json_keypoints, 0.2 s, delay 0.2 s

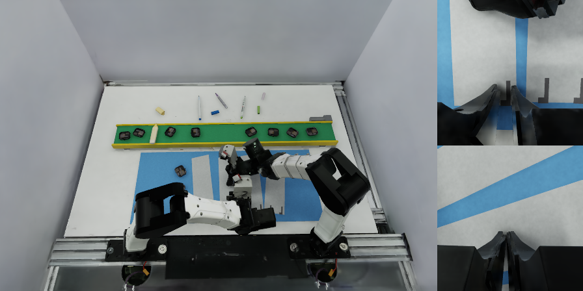R 242 -11 22, 5 76 -64, 93 -28 -26, 0. L 142 -38 23, 71 3 -71, 1 -100 -2, 15. Camera -162 26 962, 52 0 -86, -1 -100 -1
{"right": {"points": [235.6, -102.6, 99.2, 232.6, -8.2, 24.5, 251.1, -13.8, 19.4]}, "left": {"points": [57.8, -41.0, 108.0, 142.6, -55.4, 22.6, 142.2, -20.3, 23.4]}}

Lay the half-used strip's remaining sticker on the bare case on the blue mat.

{"right": {"points": [235.5, -103.0, 96.2, 231.6, -10.0, 19.8, 249.9, -15.8, 14.4]}, "left": {"points": [58.2, -41.8, 101.1, 142.7, -55.9, 15.5, 142.3, -22.6, 16.1]}}
